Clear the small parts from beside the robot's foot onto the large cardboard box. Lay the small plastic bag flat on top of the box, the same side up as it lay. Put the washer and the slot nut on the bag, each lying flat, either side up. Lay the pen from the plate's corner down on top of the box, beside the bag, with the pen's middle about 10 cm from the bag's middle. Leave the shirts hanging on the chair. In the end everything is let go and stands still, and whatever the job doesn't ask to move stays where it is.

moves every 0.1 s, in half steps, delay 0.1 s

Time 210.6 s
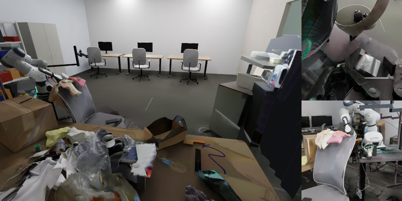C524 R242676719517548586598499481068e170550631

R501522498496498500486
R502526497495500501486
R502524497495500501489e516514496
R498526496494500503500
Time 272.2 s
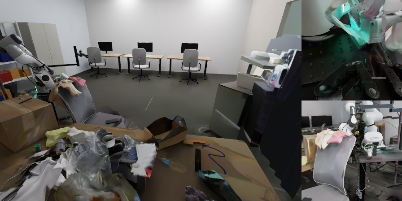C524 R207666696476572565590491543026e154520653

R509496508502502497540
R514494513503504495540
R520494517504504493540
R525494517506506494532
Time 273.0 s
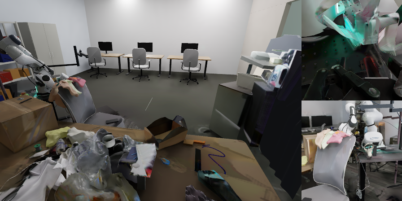C524 R210666699479571567590487542083e153523651

R533502519507510492500e489530475
R531506518509510493500
R530510515507508492500
R527512513506506494500
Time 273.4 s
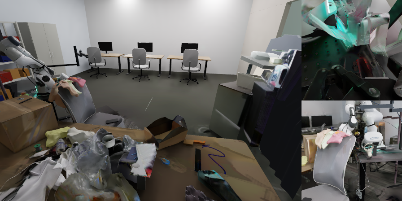C524 R213666701483569570591483538083e152526648

R523512511504504493500
R523512509503504495500
R518510506502504497500
R512506503
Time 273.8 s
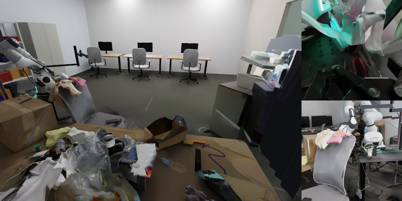C524 R216667703486568572591481536083e152529645

R510504499
R508502498
R506502497
R505502499
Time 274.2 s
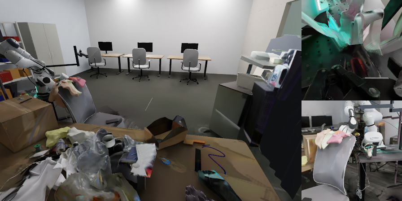C524 R216668703486567573591480536083e152530644

R505502499
R504502500
hold
hold
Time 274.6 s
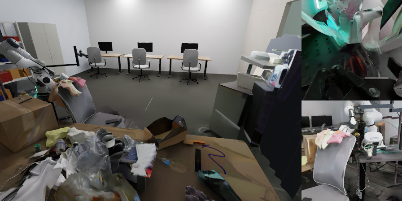C524 R217668703487568572591480535083e152530644

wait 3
R501502503
R504504505
R507508509
R509510512
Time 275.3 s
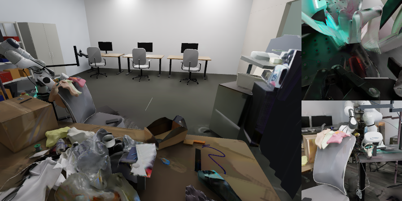C524 R218669704488568572591480535083e153531643

R507512511
R507512509
R505510503
R504510500
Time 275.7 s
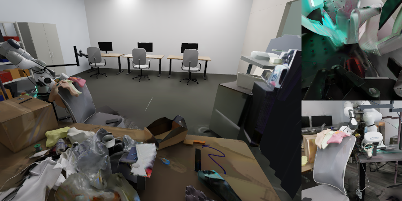C524 R218670705487568572591480535083e155532642

R503508499
R503506499e493512491
R503502499e491510495
R504500498
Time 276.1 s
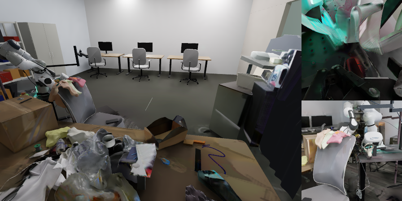C524 R218671706487568572591480535083e156533641

hold
hold
hold
hold
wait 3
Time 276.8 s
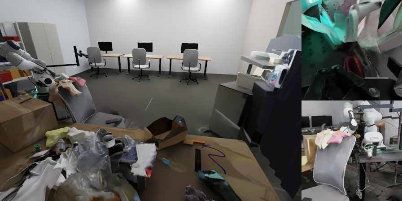C524 R219672705487568572591480535083e155534640

hold
hold
hold
hold
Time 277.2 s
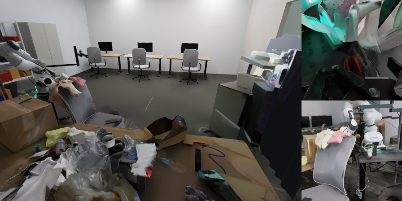C524 R219672705488568572592479534083e155534640

hold
hold
hold
hold
hold
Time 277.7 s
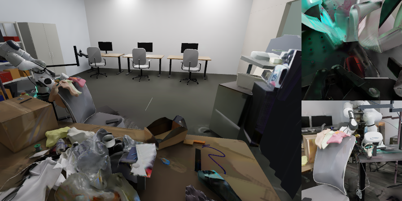C524 R219672705488568572591480535083e155534640

hold
hold
R499502502
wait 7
R492528498
R487532495
R484532491
R478524487
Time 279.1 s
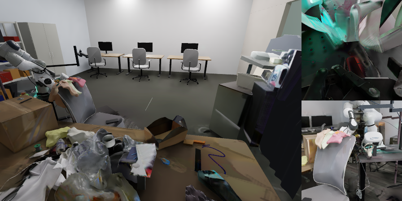C524 R219672705487568573592480535083e155535640

R474516485e486502501
R469512482
R465508480
R465504477
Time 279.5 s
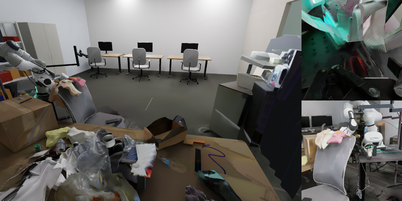C524 R217672705487567573592481534083e154535640

R463504476
R464504482
R470506487
R470506487
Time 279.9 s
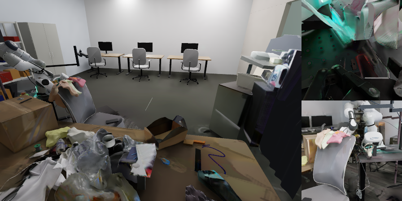C524 R215673702488567573592480534083e150535641

R467508485
R467506485
R469506486
R470510487e488488512
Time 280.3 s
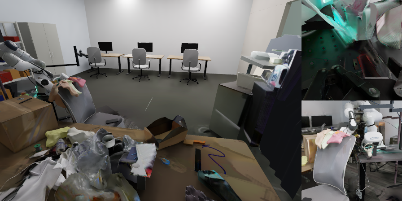C524 R214673702488567573592480533083e149535641

R474508489e489488510
R474506489
R500500500500500500500
R500500500
